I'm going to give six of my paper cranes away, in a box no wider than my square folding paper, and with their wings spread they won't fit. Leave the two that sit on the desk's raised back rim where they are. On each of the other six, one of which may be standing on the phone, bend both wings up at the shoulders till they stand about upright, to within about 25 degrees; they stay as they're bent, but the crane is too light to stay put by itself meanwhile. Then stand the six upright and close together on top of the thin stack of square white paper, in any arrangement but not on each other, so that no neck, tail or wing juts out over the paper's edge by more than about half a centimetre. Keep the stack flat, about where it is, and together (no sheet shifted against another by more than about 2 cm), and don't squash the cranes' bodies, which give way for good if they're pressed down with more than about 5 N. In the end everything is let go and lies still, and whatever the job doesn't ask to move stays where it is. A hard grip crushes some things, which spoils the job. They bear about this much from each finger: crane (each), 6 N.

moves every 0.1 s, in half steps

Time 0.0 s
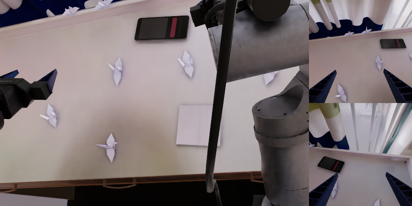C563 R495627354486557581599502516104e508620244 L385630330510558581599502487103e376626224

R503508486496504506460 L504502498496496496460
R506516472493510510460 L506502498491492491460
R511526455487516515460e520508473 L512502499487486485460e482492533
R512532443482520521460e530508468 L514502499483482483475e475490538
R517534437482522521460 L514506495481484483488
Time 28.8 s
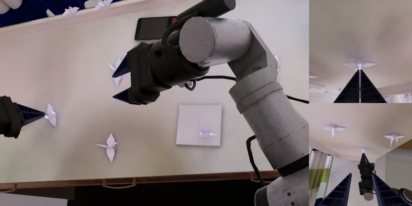C563 R426646320418557507501514401046e513611256 L360672319536590523442503581004e340604238

L534438500502506498500
L554430498504510494500
L578436500509516491500
L592448501511518489500
L604456498509520487500
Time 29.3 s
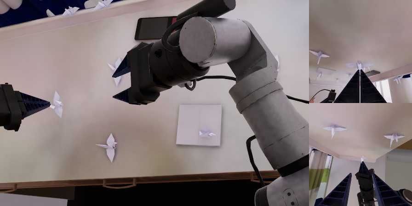C563 R426646320418557507501514401046e513611256 L375658320544587524450502587004e340604237

L606456498511522487500
L606456500511522487500e533522518
L606456500509522487500e538524523
L596458503511518487500
L586462500509516489500
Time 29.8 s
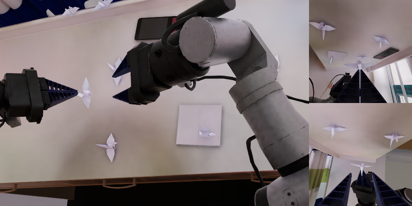C563 R426646320418557507501514401046e513611256 L402647320558578522467498594004e348609242

L564472499507514490500
L546478499504510494500
L522492500
L508496499
hold
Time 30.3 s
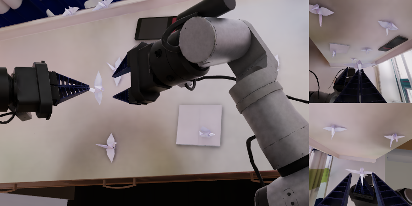C563 R426646320418557507501514401046e513611257 L412642320563575520474496596004e351609245

hold
R482510501500500498500
R464520501498500496500
R456520499
R462516501
R470502500
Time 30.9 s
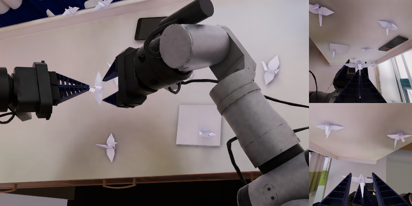C563 R418650320419558507501513401046e508611258 L413642320563575520474496596004e351609245

R478488498
R486476499500500500485e513488511
R488472497500500500485e519488511
R492474497502500498492
R492476495
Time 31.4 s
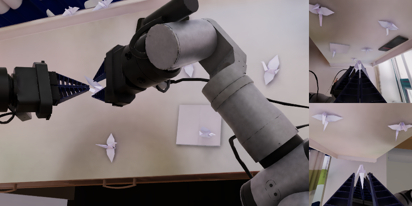C563 R414644319419558507501512401032e509610260 L413642320563575520474496596004e351609245

R498486498502500500488
R500498500500500500488
R502502500500500498493
hold
hold
